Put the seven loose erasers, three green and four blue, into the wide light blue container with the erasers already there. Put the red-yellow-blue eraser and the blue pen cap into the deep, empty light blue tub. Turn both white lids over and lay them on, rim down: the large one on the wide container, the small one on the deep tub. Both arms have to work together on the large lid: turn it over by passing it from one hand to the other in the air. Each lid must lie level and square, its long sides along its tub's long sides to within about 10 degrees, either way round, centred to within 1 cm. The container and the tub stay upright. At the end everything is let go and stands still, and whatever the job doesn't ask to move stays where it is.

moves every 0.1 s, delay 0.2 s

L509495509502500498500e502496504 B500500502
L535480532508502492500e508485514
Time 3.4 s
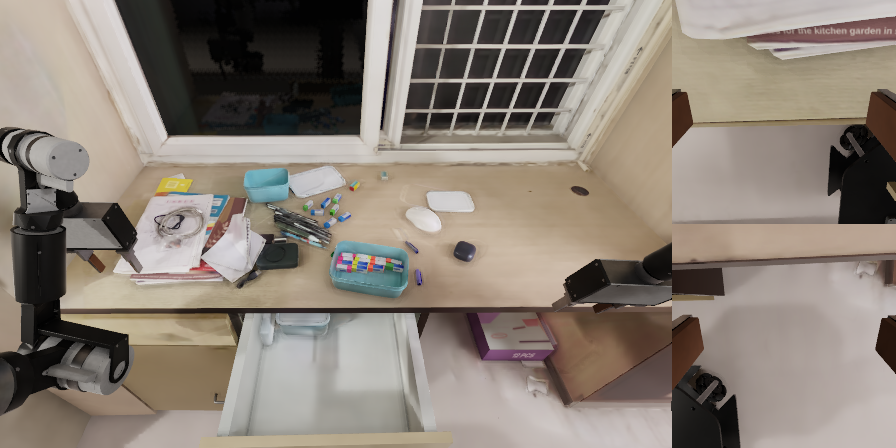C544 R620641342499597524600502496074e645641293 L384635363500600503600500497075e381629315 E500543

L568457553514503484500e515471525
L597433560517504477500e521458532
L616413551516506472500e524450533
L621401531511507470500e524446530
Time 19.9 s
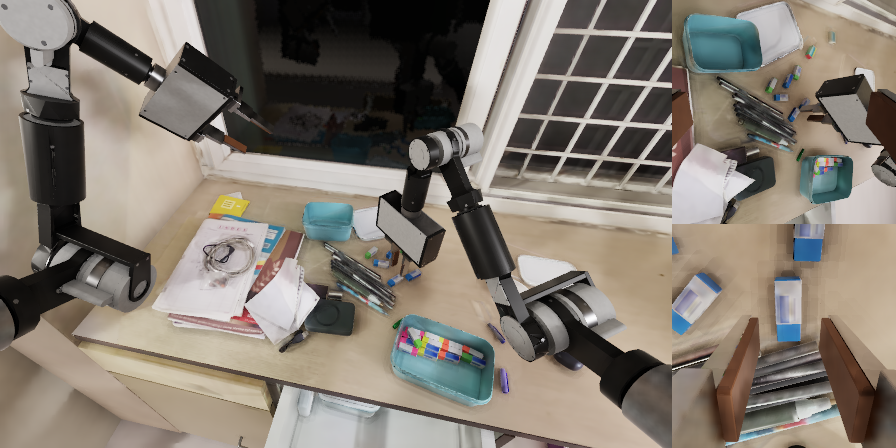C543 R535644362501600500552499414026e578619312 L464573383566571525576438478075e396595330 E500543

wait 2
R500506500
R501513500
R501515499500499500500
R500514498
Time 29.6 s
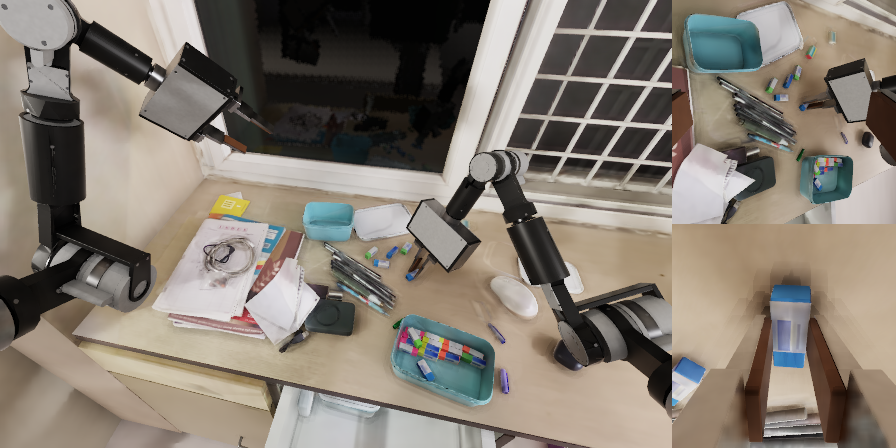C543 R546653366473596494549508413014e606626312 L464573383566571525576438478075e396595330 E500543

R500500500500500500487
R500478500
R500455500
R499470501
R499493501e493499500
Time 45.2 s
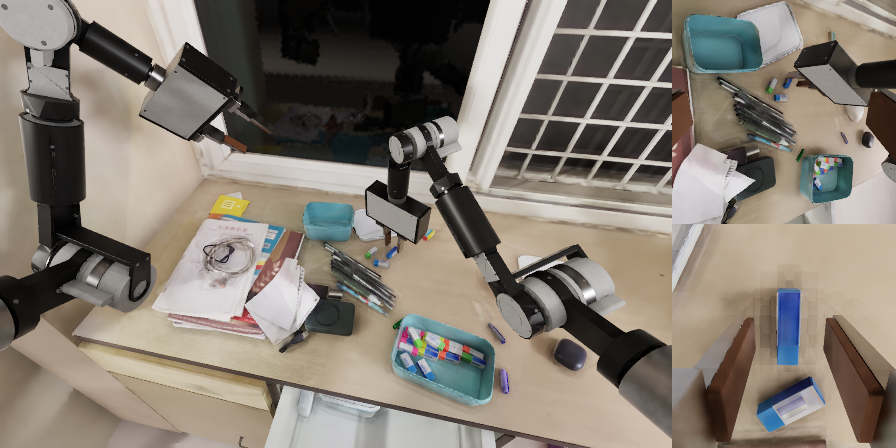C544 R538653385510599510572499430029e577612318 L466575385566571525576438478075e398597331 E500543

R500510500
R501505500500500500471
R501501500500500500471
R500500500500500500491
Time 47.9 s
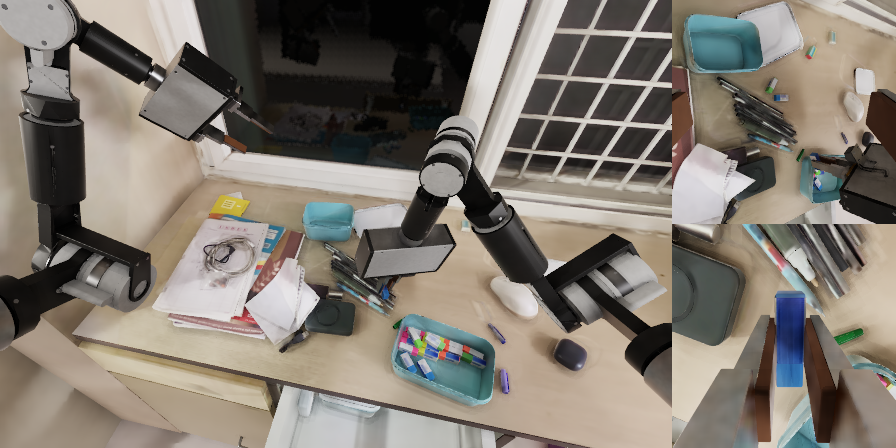C544 R526634338488598513597509524010e596616322 L466575385566571525576438478075e398597331 E500543

R521513459498480493491e512503500
R518510470499486495491e508502500
R511506483499491497491e505502500
R504502495499497499491e501500500
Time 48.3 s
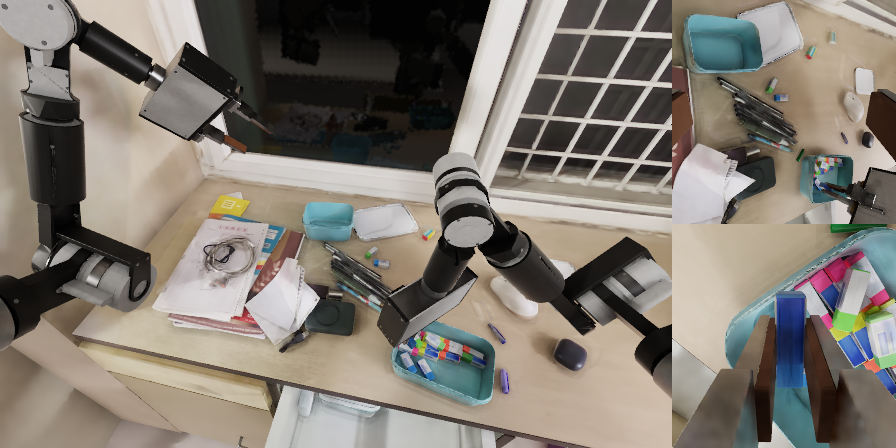C544 R534640318495600507583501555010e602617322 L466575385566571525576438478075e398597331 E500543

hold
hold
hold
hold
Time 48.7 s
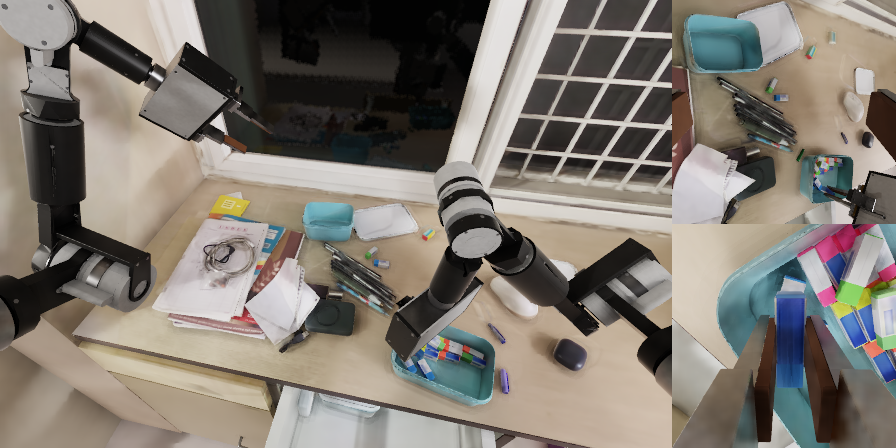C544 R536641315496600506580500560010e603618321 L466575385566571525576438478075e398597331 E500543

R500506500
R500512500
R500514500e496521486
R501514500e493524483
R499514499
R500513500
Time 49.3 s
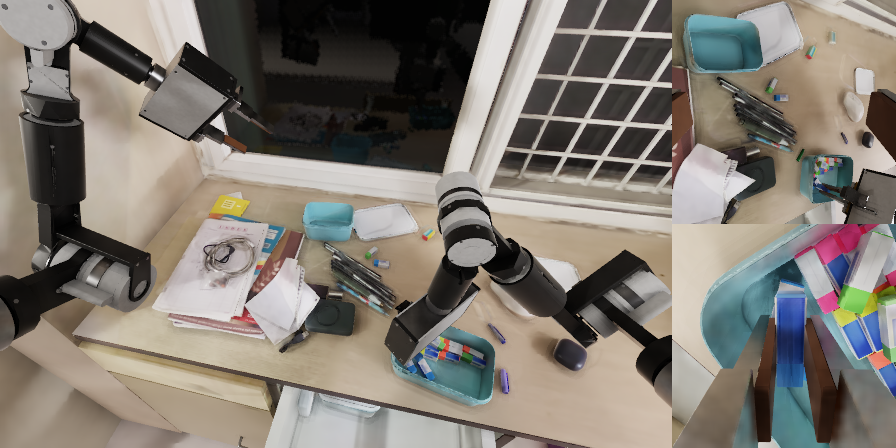C544 R536646316496600506580499559010e603623318 L466575385566571525576438478075e398597331 E500543

R500508500e495514489
R500506500500500500504e492515487
R499507499
R500504499500500500514
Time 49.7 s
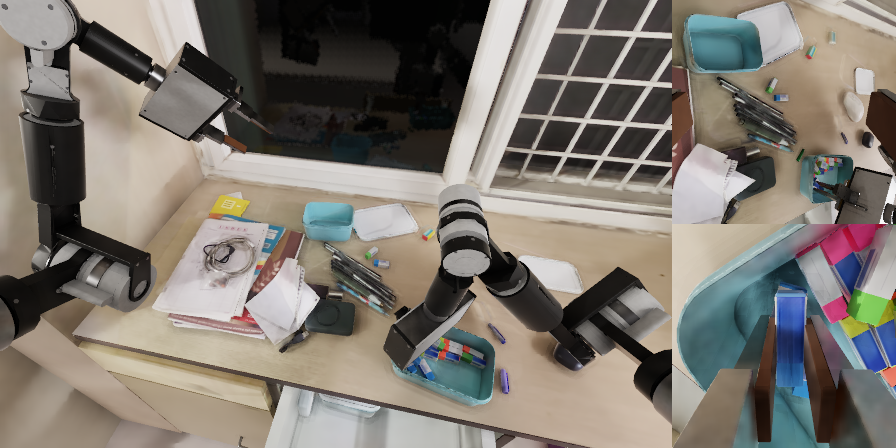C544 R536650316496600506580500559010e602628314 L466575385566571525576438478075e398597331 E500543

R500501499500500499509
R500488500e486502496
R500476500e480497499
R498477499500500501532
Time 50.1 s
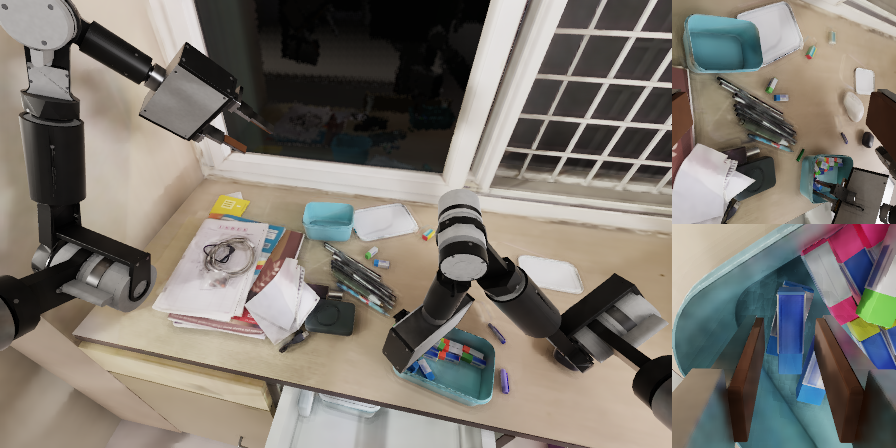C544 R537650315497600506580499559021e601630312 L466575385566571525576438478075e398597331 E500543

R499481501500500501532
R499490501500500500512
R499498500
hold
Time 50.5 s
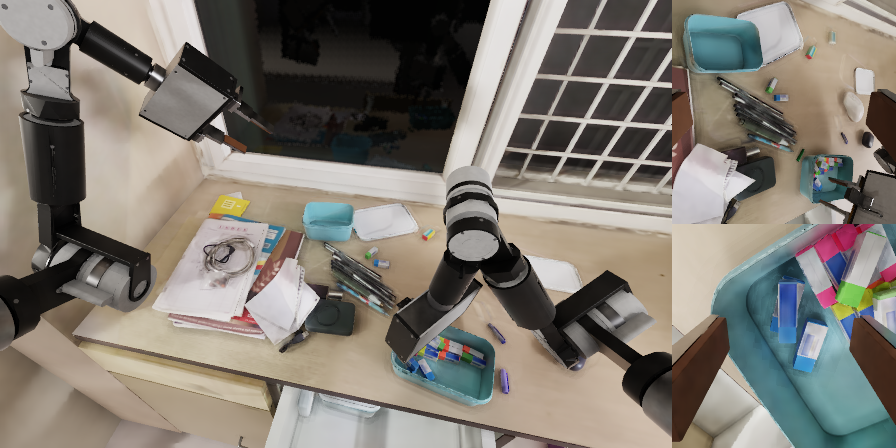C544 R536642315496600506581500559052e595628313 L466575385566571525576438478075e398597331 E500543

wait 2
R498500503500500501500e500500500
R492498513500499503500e499499501
R484496525500499505500e497497502
R479495537501499506500e495494503
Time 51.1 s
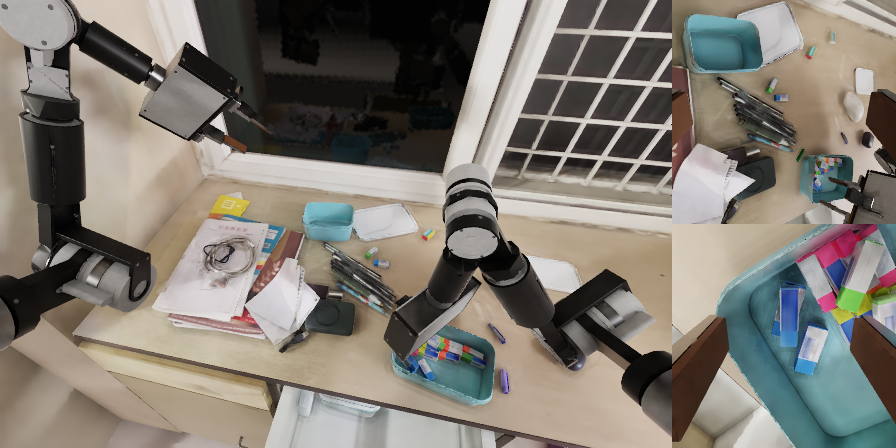C544 R535641317495600506580501560052e595627314 L466575385566571525576438478075e398597331 E500543

R478495547502499506500e494493504
R478496556502498507500e492492504
R482498563503498506500e492492504
R488501566504498505500e492491504
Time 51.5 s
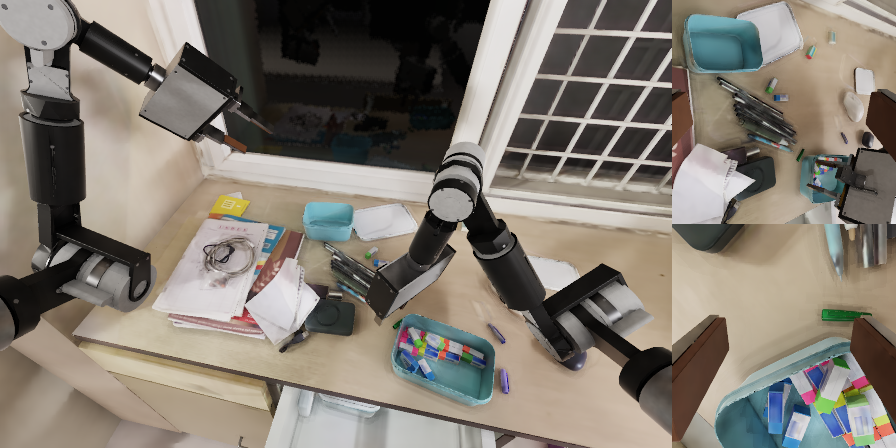C544 R526640335485599508579507562052e593625315 L466575385566571525576438478075e398597331 E500543

R493503566505497503500e492491504
R499507563506496501500e492491504
R504510556505496500500e493492503
R507512548504496499500e494493503
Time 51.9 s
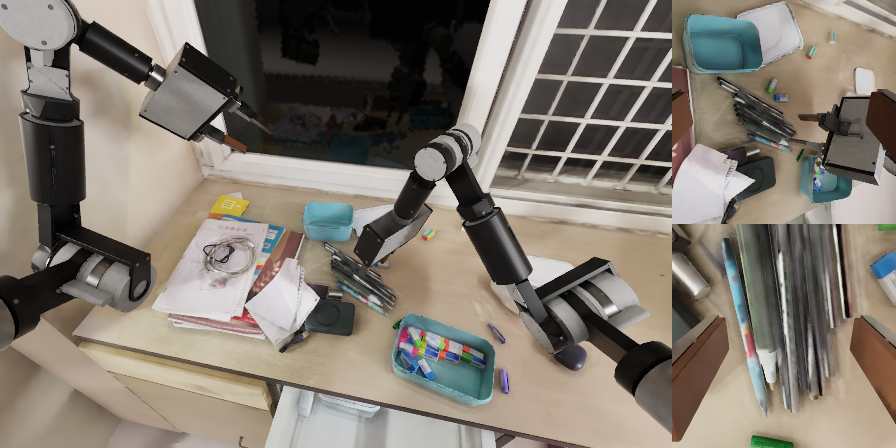C544 R522641364479597514575507566052e589621317 L466575385566571525576438478075e398597331 E500543

R508511537504496498500e495494502
R507509526503497498500e496495502
R504506515e497496501
R502502505e498498501
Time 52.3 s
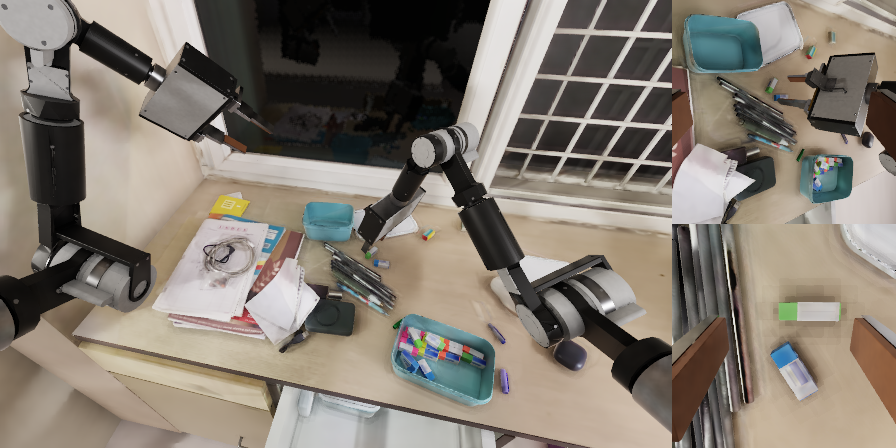C544 R524645384480596520571501571052e587619318 L466575385566571525576438478075e398597331 E500543

hold
hold
hold
hold
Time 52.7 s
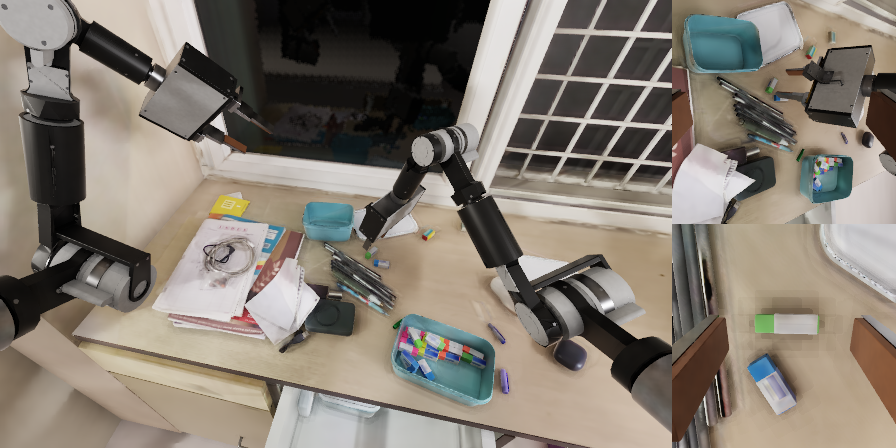C544 R525646386480596520570500571052e587618318 L466575385566571525576438478075e398597331 E500543

R499506500
R499512500
R500514500500501499500
R500514501
R499515500500501500500
R500513500e494508492
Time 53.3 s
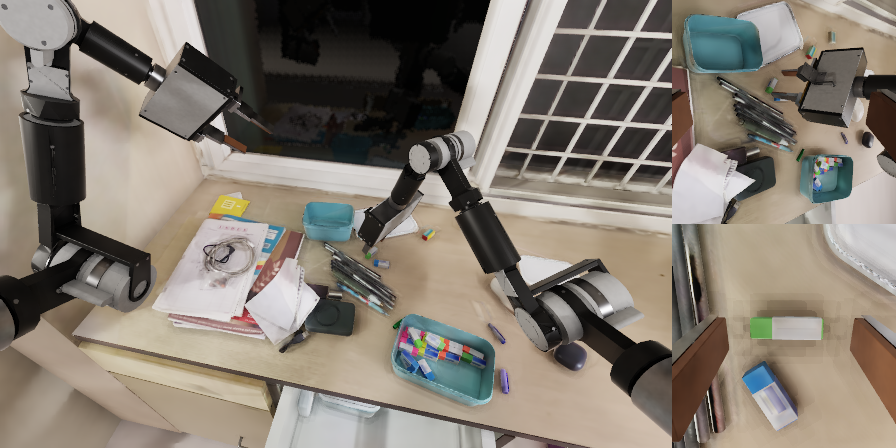C544 R525651386481596521571499570052e586620316 L466575385566571525576438478075e398597331 E500543

R501511500e494507493
R499510499
R500505499499501500460
R500502500499501500460
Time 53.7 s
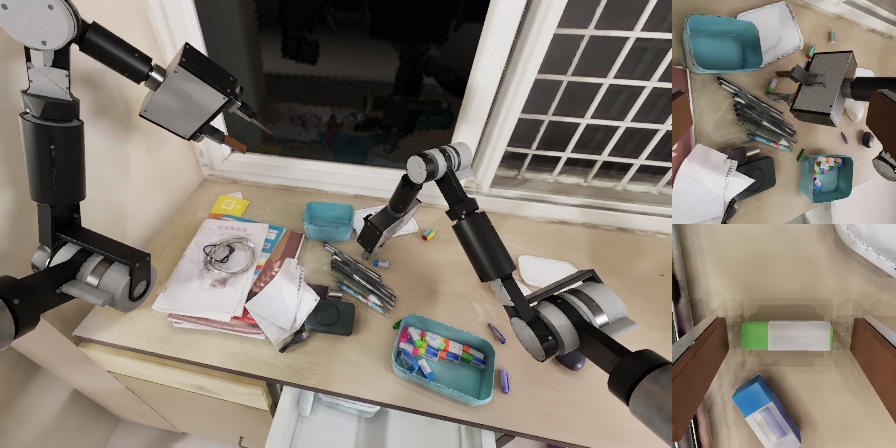C544 R525656387481596521571499570052e585623314 L466575385566571525576438478075e398597331 E500543

R500500500500500500465
R500500500500500500465
R500500500500500500465
R500478500
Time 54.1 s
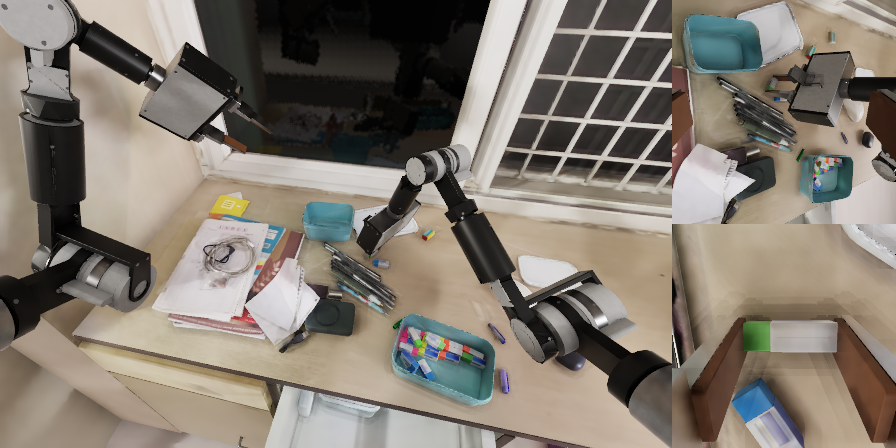C544 R525657386481596520572500569036e585623314 L466575385566571525576438478075e398597331 E500543

R500455500
R499470502
R499492501
hold
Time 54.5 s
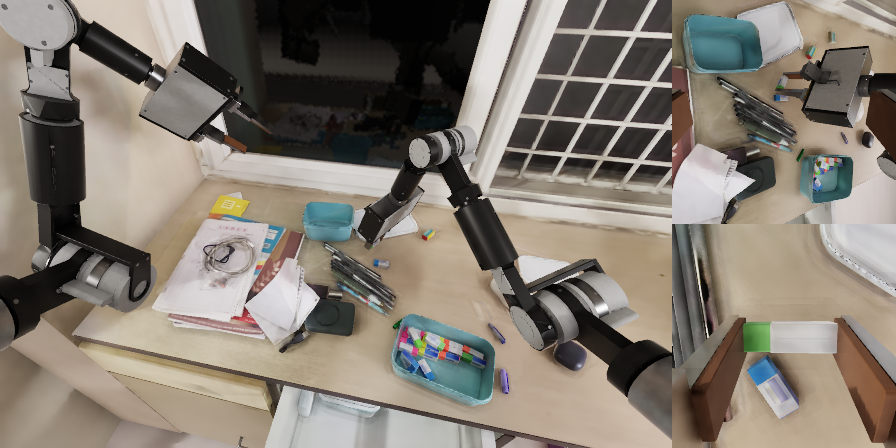C544 R525647386481596520572500570036e584619317 L466575385566571525576438478075e398597331 E500543

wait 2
R500498499e502501500
R500492494500502502490e506501502
R500485488500504504490e513502503
R501480481500505504490e519501505
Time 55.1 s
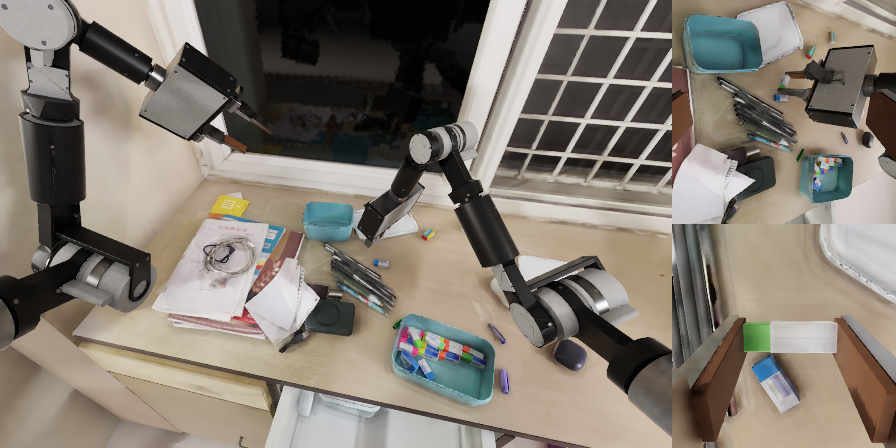C544 R525645386480596520572500569036e585618317 L466575385566571525576438478075e398597331 E500543

R503478472500504505490e524501506
R506480463499504504490e528502506
R510484453497503502490e530500506
R516491445496502500490e532499505
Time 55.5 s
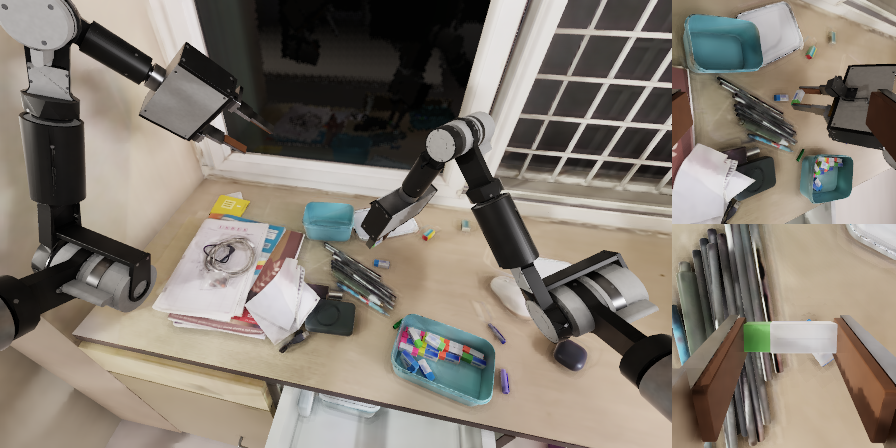C544 R525636375475595521577506564035e593618319 L466575385566571525576438478075e398597331 E500543

R522499440496501497490e533499504
R528506439495501494490e532498503
R535510438495501492490e532498502
R539513442495500491490e530498501
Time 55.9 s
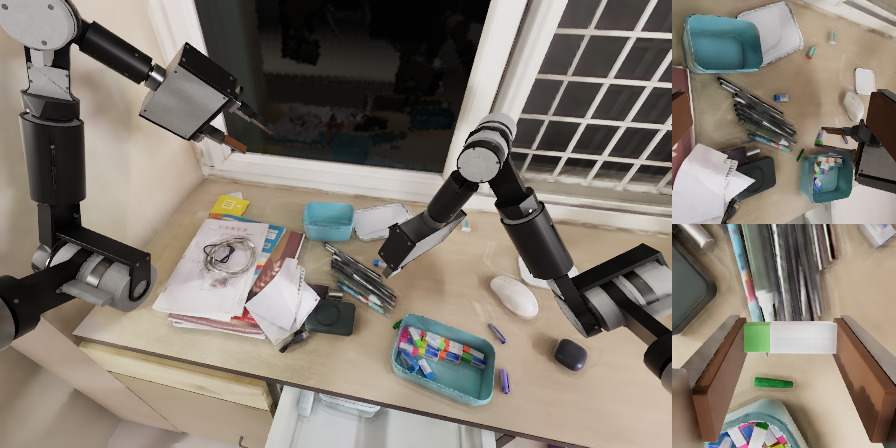C544 R533633349477596515579509561035e607618321 L466575385566571525576438478075e398597331 E500543

R538514450496500491490e526498500
R535513460497500491490e521498500
R528510472498500493490e515499499
R518506484499500496490e509499499
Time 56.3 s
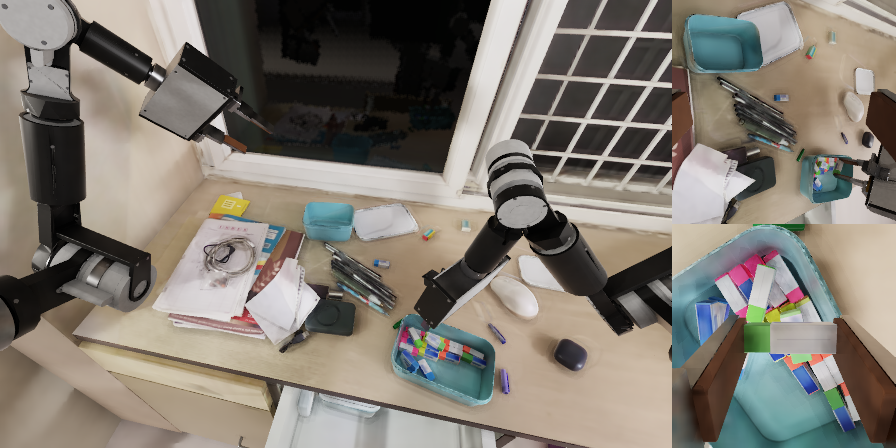C544 R549639325490599508580503560035e618617322 L466575385566571525576438478075e398597331 E500543

R506502494e503499500
hold
hold
hold
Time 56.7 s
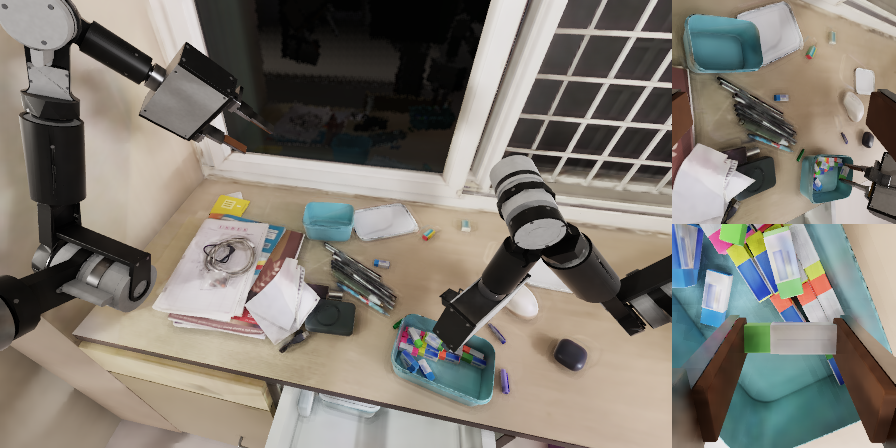C544 R555641319496600506580500560035e623617321 L466575385566571525576438478075e398597331 E500543

hold
R501506501
R502512501
R502514500e495522486
R502513500e491526484
R500512498
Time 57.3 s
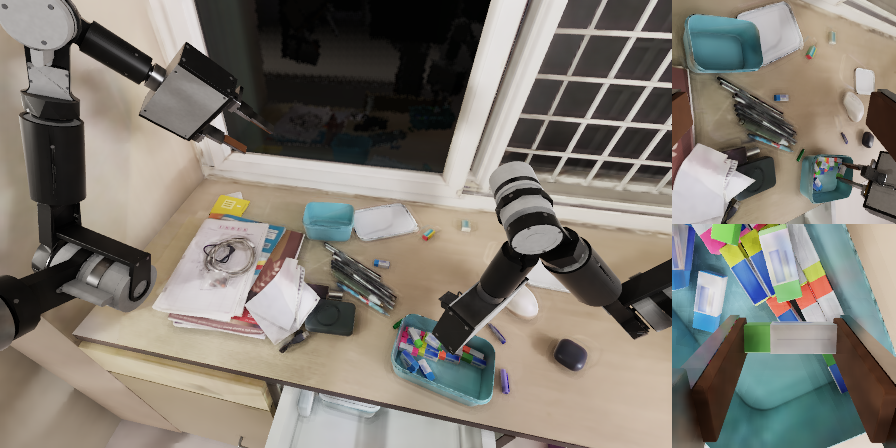C544 R556644319496600507580499560035e624619320 L466575385566571525576438478075e398597331 E500543

R500509499
R501507500500500499504e494514490
R501508500e491517488
R498505499499500501514
